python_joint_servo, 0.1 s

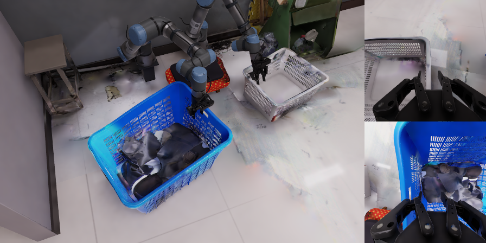R joints -72 -131 -50 -84 87 4, 795 -123 419, 9 -3 -100, 23 -97 5, 54. L joints -56 -109 -118 -13 80 20, 617 428 308, 51 13 -85, 20 -98 -3, 49. Camera 1612 -508 1650, -54 19 -82, 35 94 -1
right.servo_j([-1.252, -2.281, -0.880, -1.472, 1.515, 0.068])
right.gripper.move(0.054)
left.servo_j([-0.982, -1.894, -2.055, -0.233, 1.397, 0.342])
left.gripper.move(0.049)

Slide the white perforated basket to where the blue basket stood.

right.servo_j([-1.099, -2.235, -0.939, -1.505, 1.415, 0.204])
right.gripper.move(0.053)
